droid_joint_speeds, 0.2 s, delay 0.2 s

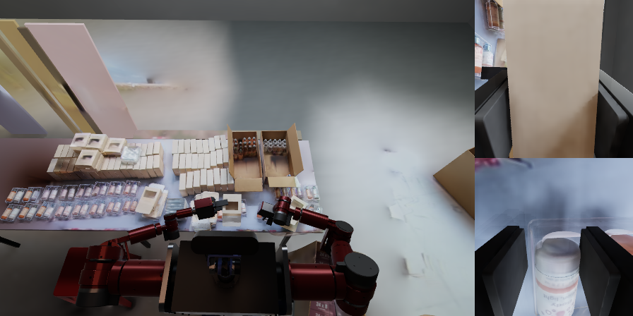R joints 145 -78 9 87 57 -79 88, 362 -192 35, 4 17 -98, 26 95 18, 31. L joints -99 -72 159 -86 20 -20 -125, 378 34 184, 24 -97 0, 2 0 100, 36. Camera -109 -26 1373, 54 0 -84, 2 -100 1

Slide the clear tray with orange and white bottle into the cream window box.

[0.17, -0.09, 0.50, -0.06, 0.38, -0.60, -1.02, 0.67, 0.61, -0.62, -0.47, 0.02, 0.15, 0.31, 0.49, 0.57]
